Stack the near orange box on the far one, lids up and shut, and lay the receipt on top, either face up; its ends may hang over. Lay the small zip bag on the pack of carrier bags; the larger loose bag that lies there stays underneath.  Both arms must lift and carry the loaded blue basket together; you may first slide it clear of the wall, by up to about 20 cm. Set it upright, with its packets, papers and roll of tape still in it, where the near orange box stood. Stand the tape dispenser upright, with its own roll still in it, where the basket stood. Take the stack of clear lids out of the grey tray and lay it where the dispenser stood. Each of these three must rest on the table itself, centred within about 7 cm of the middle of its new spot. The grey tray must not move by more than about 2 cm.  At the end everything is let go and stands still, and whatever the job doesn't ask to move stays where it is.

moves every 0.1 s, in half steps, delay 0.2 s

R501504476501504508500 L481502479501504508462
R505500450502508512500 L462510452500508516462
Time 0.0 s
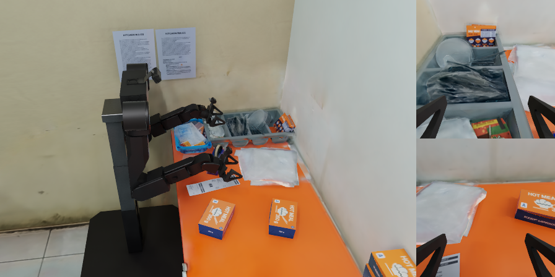C535 R533779581592538513513502401099e419789555 L518775692593534510511500401099e401790689

R509500404501516520500 L431504418501514522475
R514500371500520528500 L409510386500520530495
R519496363500524530500 L400514373500524530500
R516508369499526536500 L404518380500522528500
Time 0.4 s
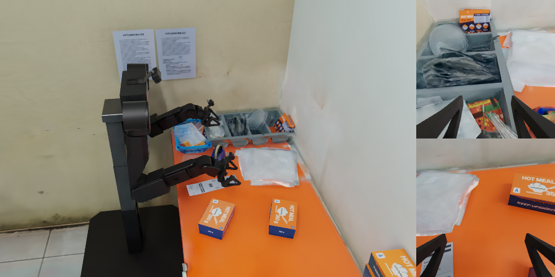C535 R531783572585552509507507400099e420789552 L509778683587548506506503400059e397790687

R513518395503526539500 L405536384498520530500
R511522409503526539500 L405548382496520532500e442490466
R510524429502526541500 L408562388498518532500e441486476
R507528436502526543500 L414568395500520528500
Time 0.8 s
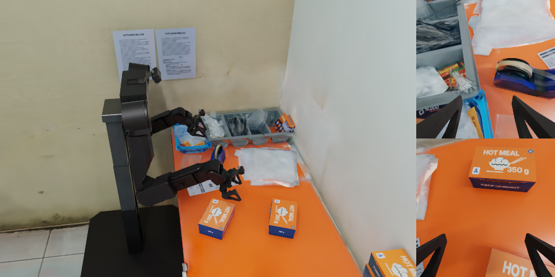C535 R532788550567574498488508401099e429786544 L490784662575566496492503400060e386789679

R509524449503524537500 L433584418499514522500
R507524452501522535500e561408353 L452592437498508514500
R507518465502516527500e552392331 L469588461500504512500e476490511
R498510441478502525500 L474572472501504510500e489496519
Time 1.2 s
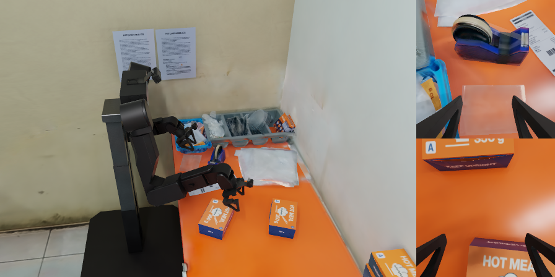C535 R531794542542591494468509406099e439782539 L477795646565575489483501402060e376786675

R506502483497502510500 L484542482501506506500
R507502509 L489526492503504506500
R506498503 L491514493
R506498503 L491514491
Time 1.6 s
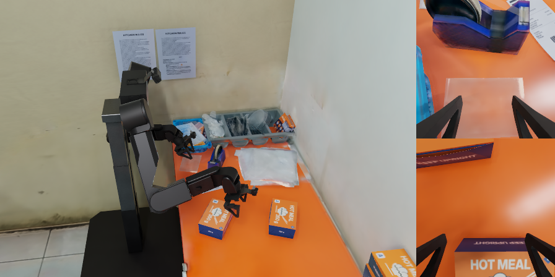C535 R531797534530595488463500407099e445768518 L475804643563577489482500402060e373785676

R506496503 L491514491
R506496503 L491514491
R506496503 L493510495
R504496503 L494506499
L496504499
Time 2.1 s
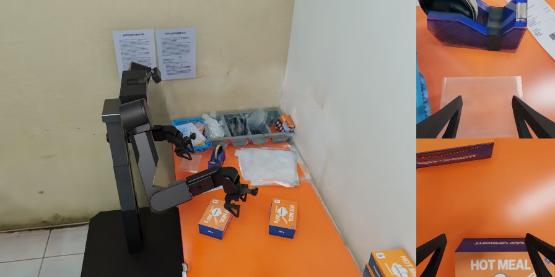C535 R531796534530595488463500407099e446767518 L474805642562577488482500402060e373785676

L496504499
hold
hold
hold
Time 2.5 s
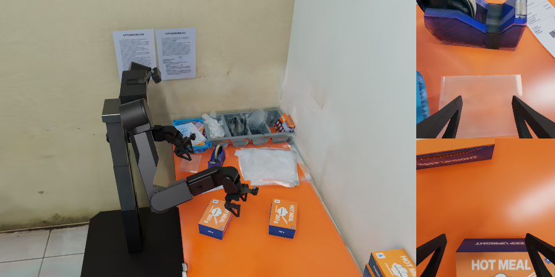C535 R531796534530595488463500407099e446767518 L474806641561578488481500402060e373785676

hold
R500518500502500502500 L500520500
R502534500501500504500 L498540500
R498562500505500511500e507494495 L492564503
R498582502506498515500e509492495 L490574503
R496566487498498514500 L494556503e503500519
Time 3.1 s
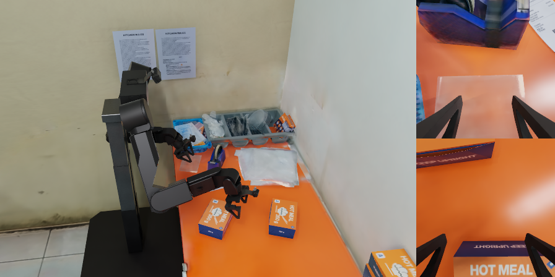C535 R532800535529595490463501407099e446768518 L474810641563577488481501402060e372785677

R499540478499504508500 L495534503e508502517
R488514486 L492510503
R473502490e484480468 L478510499
R449496491e464474455 L456508496
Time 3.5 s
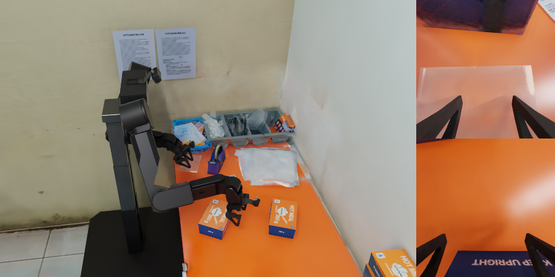C535 R531811535522597492464500407099e447767518 L473818641562577488481500402061e371784679

R428490482492494499500 L434508493
R419492487494496499500 L426508494
R418494495 L428508494
R417494490e442468454 L444510496
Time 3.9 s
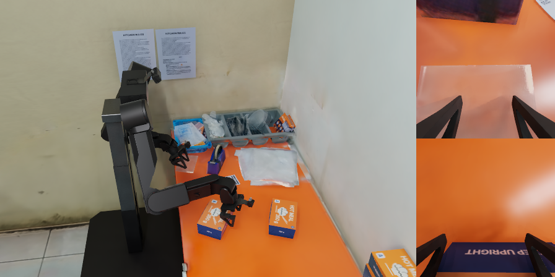C535 R524811534523597492463501407099e442764513 L465818640563577488482500402061e365782679

R417494487e445458448 L460508497
R415494484495494503500 L478502499
R417496499 L486494500
R419496499 L492480503
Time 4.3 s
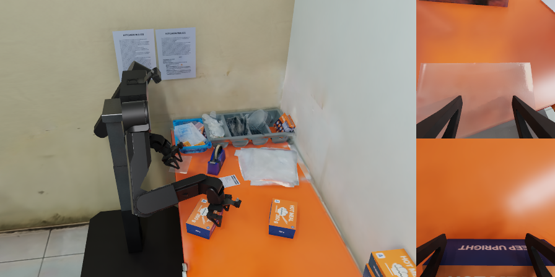C535 R510810533523597491463500407099e432760506 L457818639563577488481500402061e358777680

R424496494e452464469 L497464504
R440498494e468462469 L493456505488494496500
R452500493497496504500 L493450505475490491500
R472482500492488497500 L482466514467486491500
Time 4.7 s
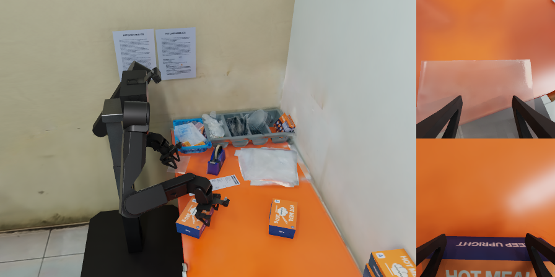C535 R498809532524597492463501407099e423757502 L454816639560579488481499402061e356776680

R480466497485482492500 L479480519467484491500
R475444491470468482500 L480490530471482492500
R467432491463458473500e477418450 L481490524469482492500
R431450490463454475500 L480490526469482492500
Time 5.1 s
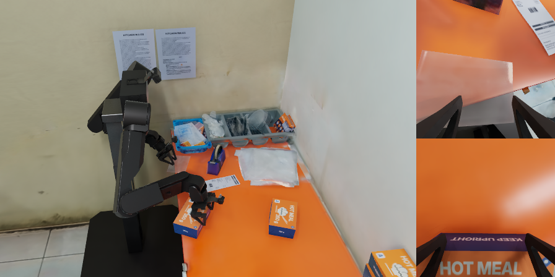C535 R495803530533593483472493404099e418749497 L449811638566570473490472404061e348770684

R409466487463452477500 L479492523469482492500
R393478485467456479500 L477496523471484494500
R402470480465456477500 L477498523471484494500
R410472479463458477500 L477502523471484494500
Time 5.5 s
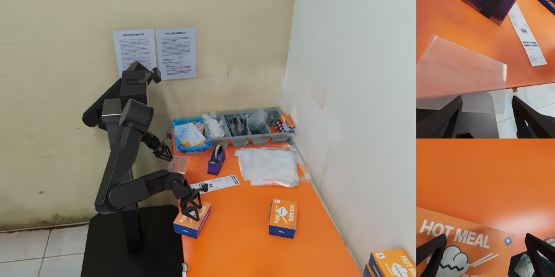C535 R483797527555579474495472404099e410735490 L445809640573559465498451413061e342764689

R412480480465460477500e440430494 L473508522470486496500
R420496479465460477500e439452504 L473508520470486496500
R422512467461464478500 L473510522470484498500
R426528466460468480500 L475512521470484498500
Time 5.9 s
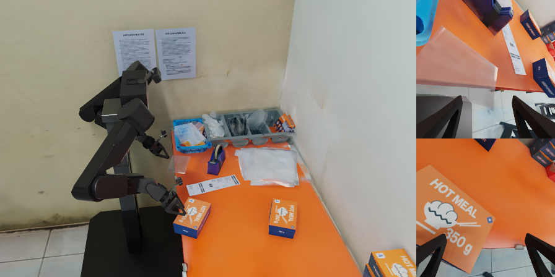C535 R468790525580557479516447417099e398720487 L441807642580545460503430428061e338758693

R427538470460466480500 L479516519470486496500
R433542471461466478500 L483520518470486496500
R436546469458466480500 L484524516470484496500
R449550473459464478500 L492528515468484496500
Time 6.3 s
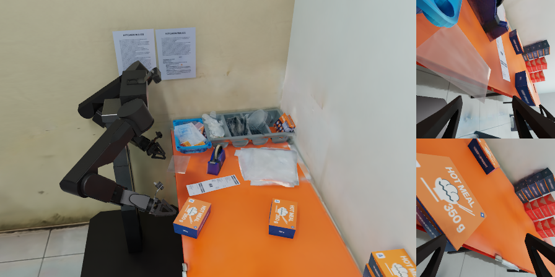C535 R458791522594532492521424439099e389720490 L437806644586530459506414449061e336755696

R465554477459466476500 L494532511468486496500
R484558482457466474500 L505534509471486494500
R490566484459466474500 L508536503468484496500
R494566483463468477500 L508536497468486496500
